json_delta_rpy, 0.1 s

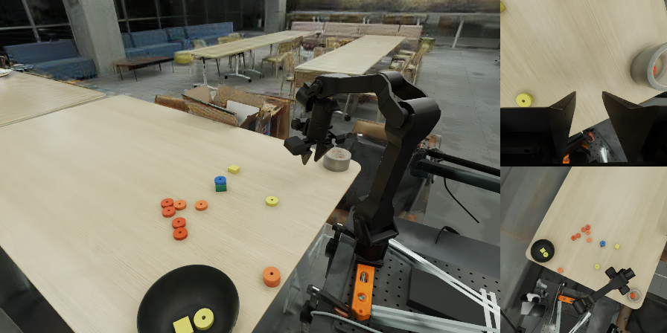R 177 -226 85, 9 -11 -99, -74 -67 0, 40. Camera 159 538 515, 23 -82 -52, -96 -27 0

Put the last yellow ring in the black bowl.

{"arm": {"position": {"x": 14.5, "y": 22.0, "z": 0.2}, "rotation": {"roll": -1.2, "pitch": -1.4, "yaw": 4.6}, "grip": 0.48}}
